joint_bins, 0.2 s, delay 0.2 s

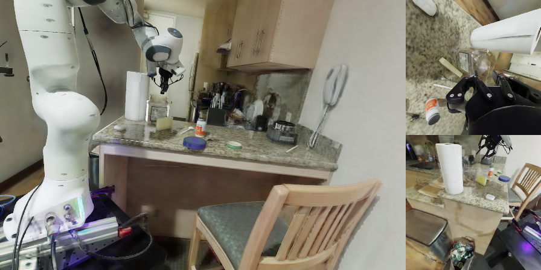R joints 2 -9 18 -125 46 141 18, 558 276 220, 32 55 -77, 38 67 64, 45. Camera -199 -658 336, 75 60 -28, 65 -75 15

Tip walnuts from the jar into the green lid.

128 131 130 131 123 129 134 131
